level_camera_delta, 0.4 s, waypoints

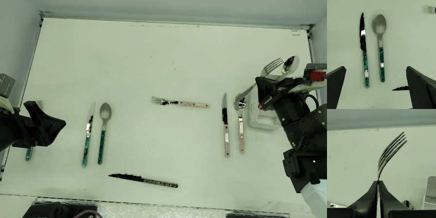R 259 515 231, -18 17 97, 96 23 14, 2. L -291 502 115, 26 68 69, 96 -26 -11, 78. Camera 749, -1 96 28, 100 1 0

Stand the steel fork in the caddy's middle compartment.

R543501495508517473498 L450483490506493526510
